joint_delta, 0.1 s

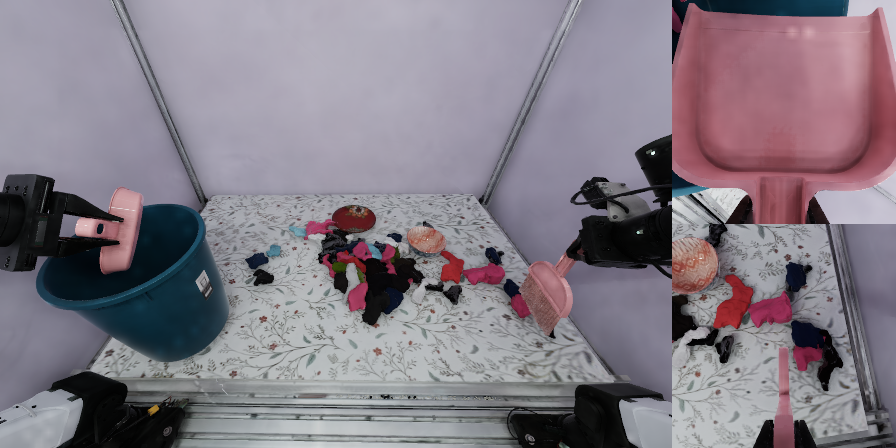R joints 2 54 70 -75 5 9, 209 -401 263, 53 -7 -85, -13 -99 0, 8. L joints -14 50 86 -83 8 -95, 162 334 355, 64 -30 -71, 72 -10 69, 26. Camera -92 8 579, 77 2 -64, 2 -100 -1

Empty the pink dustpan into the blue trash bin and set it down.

R491498517477476474492 L496501500495496503474
